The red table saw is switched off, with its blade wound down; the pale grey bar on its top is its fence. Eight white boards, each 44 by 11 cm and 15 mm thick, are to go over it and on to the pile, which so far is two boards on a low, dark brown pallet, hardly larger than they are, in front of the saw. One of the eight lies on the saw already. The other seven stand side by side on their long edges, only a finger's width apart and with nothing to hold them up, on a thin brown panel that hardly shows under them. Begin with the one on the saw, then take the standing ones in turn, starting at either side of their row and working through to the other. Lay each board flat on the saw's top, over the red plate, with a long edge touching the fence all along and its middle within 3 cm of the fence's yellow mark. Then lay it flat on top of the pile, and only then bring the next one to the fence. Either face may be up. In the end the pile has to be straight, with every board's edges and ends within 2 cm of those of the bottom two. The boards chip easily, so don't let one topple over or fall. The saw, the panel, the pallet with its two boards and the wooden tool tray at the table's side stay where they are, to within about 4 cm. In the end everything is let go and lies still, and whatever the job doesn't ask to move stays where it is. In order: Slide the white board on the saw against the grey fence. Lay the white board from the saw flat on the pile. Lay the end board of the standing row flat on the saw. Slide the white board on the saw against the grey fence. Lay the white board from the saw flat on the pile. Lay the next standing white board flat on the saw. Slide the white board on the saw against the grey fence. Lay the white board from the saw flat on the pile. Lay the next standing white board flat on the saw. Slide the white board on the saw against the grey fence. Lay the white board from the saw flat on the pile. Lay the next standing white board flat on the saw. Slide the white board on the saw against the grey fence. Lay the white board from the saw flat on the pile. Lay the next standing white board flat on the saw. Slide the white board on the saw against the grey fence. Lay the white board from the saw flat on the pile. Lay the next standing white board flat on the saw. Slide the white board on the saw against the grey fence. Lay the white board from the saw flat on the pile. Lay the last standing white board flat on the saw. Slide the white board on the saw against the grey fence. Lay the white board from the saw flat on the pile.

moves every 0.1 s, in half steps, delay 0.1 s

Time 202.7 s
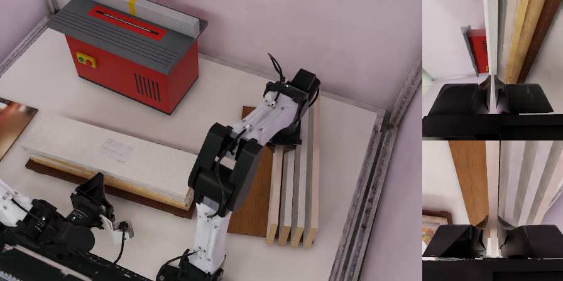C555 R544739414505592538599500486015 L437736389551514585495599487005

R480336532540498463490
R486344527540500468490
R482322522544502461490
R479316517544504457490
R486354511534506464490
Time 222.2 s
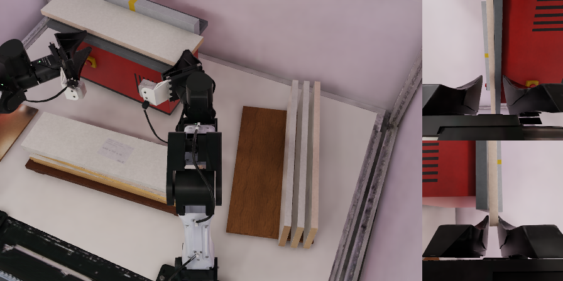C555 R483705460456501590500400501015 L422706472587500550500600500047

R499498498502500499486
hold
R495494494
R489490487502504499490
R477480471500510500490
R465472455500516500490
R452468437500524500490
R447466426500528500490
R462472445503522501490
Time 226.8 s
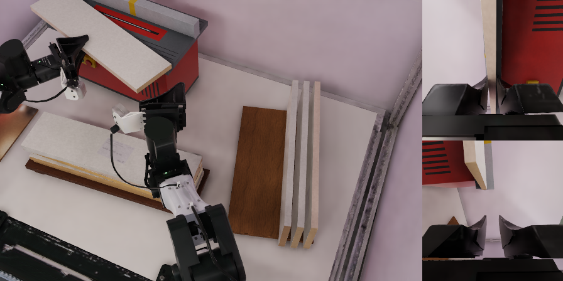C555 R482698427491498600506400498026 L422706472587500550499600500016

R576540483476508518500
R565536489478506515500
R560538487476506518500 L500494500502500499490
R561546488471506523500 L500484500
R571544486470510525500 L499478498505500497490
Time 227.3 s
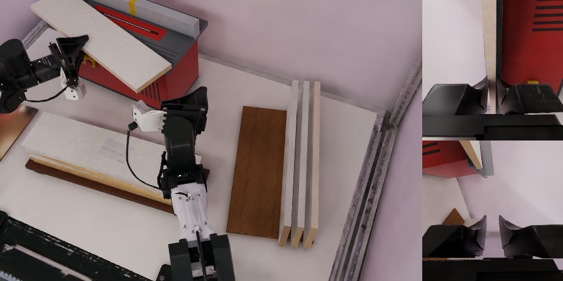C555 R496700423499504600515401505026 L422706472587501550499600500016

R581534483471516532500 L498448496513500494490
R575524486473516535500 L497418495522500490490
R558516492475512532500 L497410493525500488490
R549516492477512531500 L496382491534500484490
R542518491477510531500 L494354487543500479490
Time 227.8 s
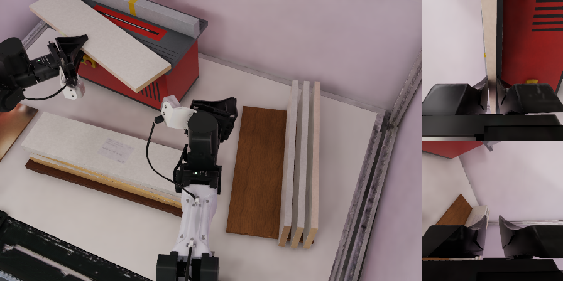C555 R511703420510517598531406513026 L422706471587503550498600498016

R529516495483506524500 L494356487543500479490
R535512494483508526500 L490328485552500475490
R520512499487504519500 L491330486552500475490
R514510502489502514500 L492332488554500474490
R504506505492500511500 L494332487554500474490
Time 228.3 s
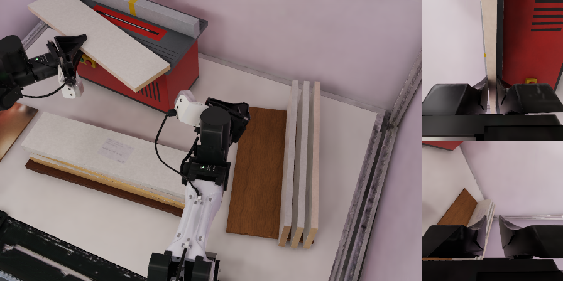C555 R517705418514524596542411517026 L422705471586505550497600496016

R501506506493498508500 L494334487553500472490
R501504506495500507500 L494332487555500471490
R502500508496498506500 L491334486555500471490
R503498505496500506500 L491340486553500472490
R505500502 L490356485550500474490
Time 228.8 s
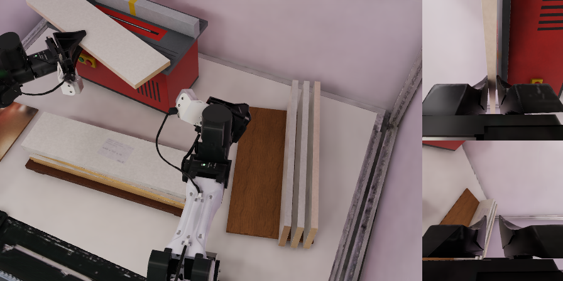C555 R517705418513527595544412519026 L422698471586500550499600502016

R521502497494506510500 L490360478548500475490
R532508493490512516500 L486368476546500476490
R544510490485516520500 L484370472544498477490
R530512492488512517500 L486390476536498478490
R529518491485514520500 L482390462533496477490
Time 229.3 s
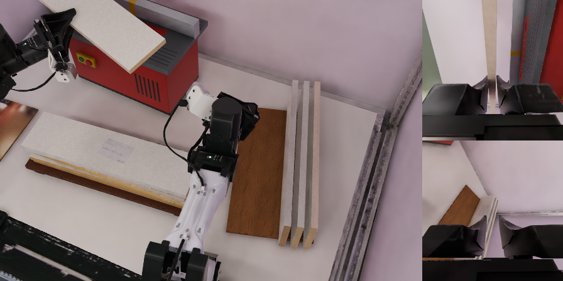C555 R523705418517532593553417519026 L420680469586484549506598520016

R529522491483514524500 L478392449529494477490
R535520490482516527500 L477398442526492476490
R539518488480520527500 L476414427513488476490
R536524487479520530500 L476438423500484478490
R530526488480518527500 L478470435489482481490
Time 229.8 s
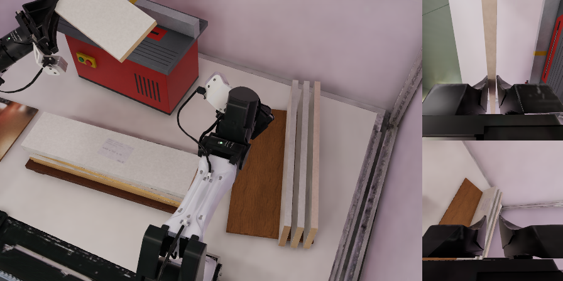C555 R531706417522544587566428520026 L417661457582470549516594531016

R531530485479520530500 L482506440473480484490
R532532484476522534500 L488542448458476487490
R524526486481518529500 L498566472455478495490
R527526487479520530500 L508588474448480498490
R524530484478520533500 L513600476443478501490
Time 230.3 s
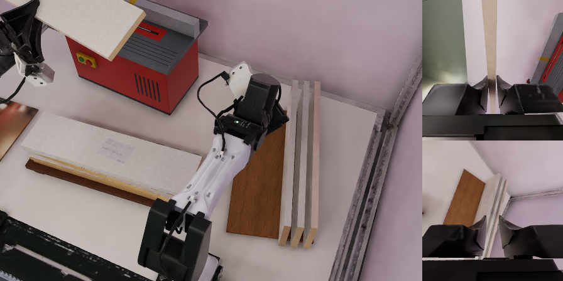C555 R538708416525557579580442516026 L414654439576468557523595522016

R518526487482516527500 L514592487452480501490
R518528487481518529500 L519590475453482503490
R515532484479518530500 L518584469455480504490
R514526487482518527500 L514570473461480501490
R516528488480518527500 L519564460463480502490
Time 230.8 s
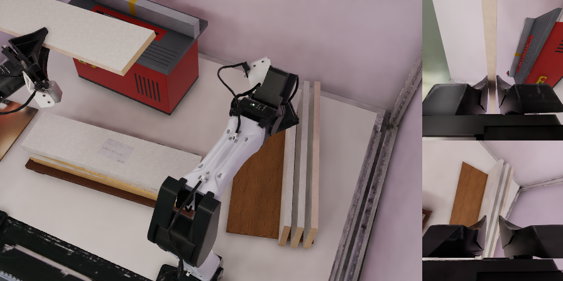C555 R544711415524568569590458511026 L418669431572492569514599498016

R512532483479518530500 L518556458465478501490
R513528485481518529500 L518552458467474500490
R513530485481520529500 L527562449469474504490
R507534483479518530500 L530576448469472510490
R506532486479518530500 L530584441472470516490
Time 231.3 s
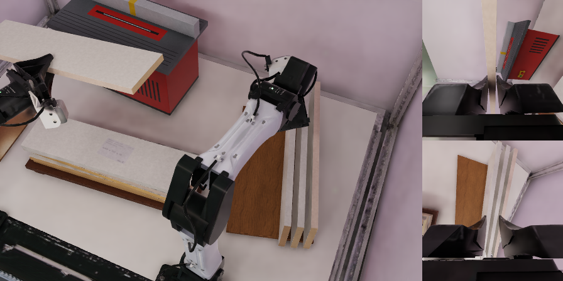C555 R549714415520578560596473502026 L420674419567506574510598483016

R506538486479518530500 L532584438479470517490
R503542483479518530500 L531582436485468516490
R499544485479518530500 L528582438490468516490
R498546486480516527500 L528588442495468513490
R496550487482516527500 L525592446503470512490
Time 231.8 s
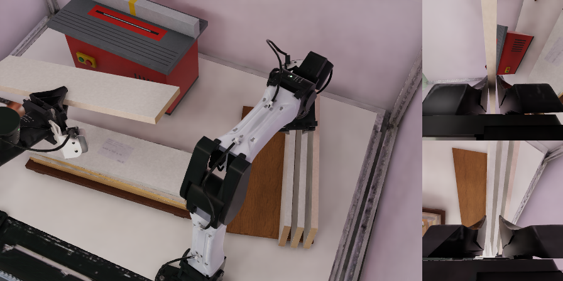C555 R552720415514586549599488492026 L428684404561521577503596472016

R493546486485512520500 L516584459507472510490
R491546486488508517500 L509588472512474507490
R493542490492504511500 L505588482513476505490
R491538491495502507500 L497588493516476501490
R491538491495500507500 L490598498519478502490
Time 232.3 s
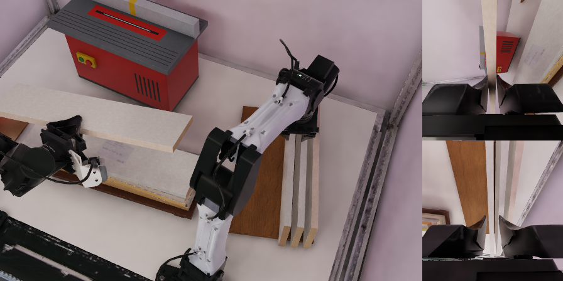C555 R552726414510589544599495486026 L434695397557523579502596470016

R493536490494500505500 L487608502519480507490
R495528494495498504500 L486606502519482507490
R495524494 L486600502518482505490
R494524492 L483598502518484505490
R494524492 L482600500519486507490
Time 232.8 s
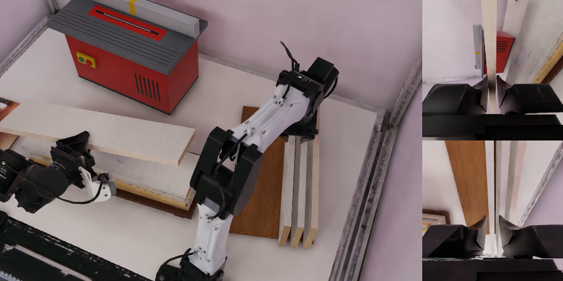C555 R552727414510589544599496486026 L435708396556522580502596472016

R494524492 L481602498520488508490
R495522494 L480602496523492511490
R497514495 L480594496524492513490
R499506498 L479582499523492511490
L478562504520490510490
